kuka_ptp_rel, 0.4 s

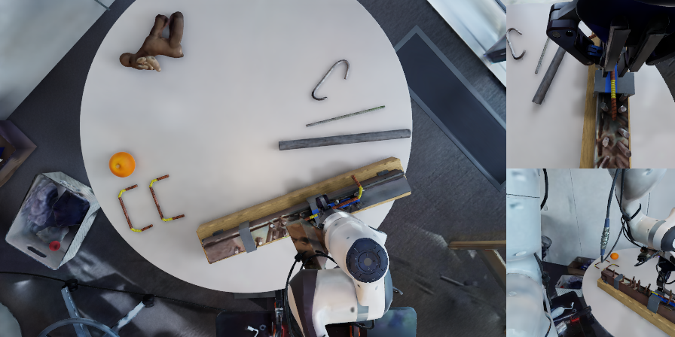R joints -2 13 8 -131 -2 142 72, 523 57 183, -3 2 -100, -91 -42 2, 21. Camera 757 231 1100, -13 1 -99, 1 -100 -1

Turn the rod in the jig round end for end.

PTP_REL {A1 0.64, A2 1.57, A3 -0.22, A4 -1.19, A5 -0.48, A6 3.10, A7 0.63}
GRIP(21.0)
